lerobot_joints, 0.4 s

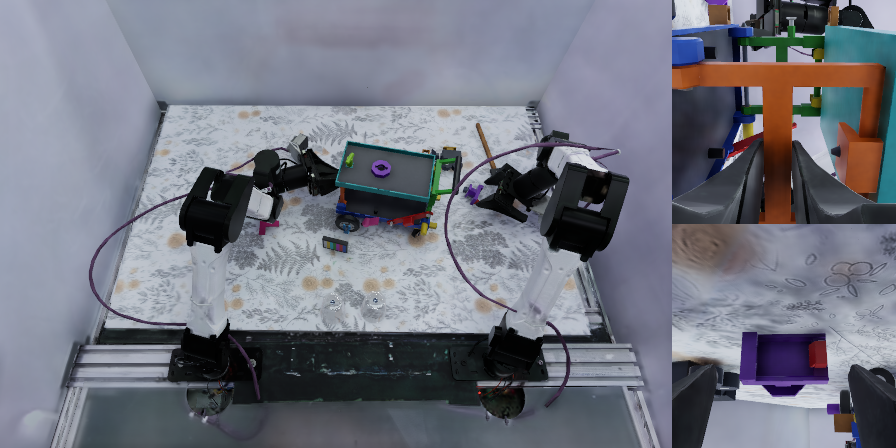R joints -19 121 87 -53 -22 99, 420 -353 33, 17 33 -93, -89 46 0, 74. L joints -16 129 62 66 56 -90, 417 23 118, 31 -95 0, 0 0 100, 14. Camera -194 36 937, 50 1 -86, 0 -100 -1
{"right_j1.pos": -19.4, "right_j2.pos": 121.2, "right_j3.pos": 87.2, "right_j4.pos": -53.0, "right_j5.pos": -22.2, "right_j6.pos": 98.7, "right_grip.pos": 81, "left_j1.pos": -16.0, "left_j2.pos": 128.6, "left_j3.pos": 62.2, "left_j4.pos": 66.3, "left_j5.pos": 56.4, "left_j6.pos": -90.4, "left_grip.pos": 15}

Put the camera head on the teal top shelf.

{"right_j1.pos": -18.4, "right_j2.pos": 123.1, "right_j3.pos": 85.6, "right_j4.pos": -49.8, "right_j5.pos": -22.0, "right_j6.pos": 99.0, "right_grip.pos": 81, "left_j1.pos": -16.0, "left_j2.pos": 128.6, "left_j3.pos": 62.2, "left_j4.pos": 66.3, "left_j5.pos": 56.4, "left_j6.pos": -90.4, "left_grip.pos": 0}
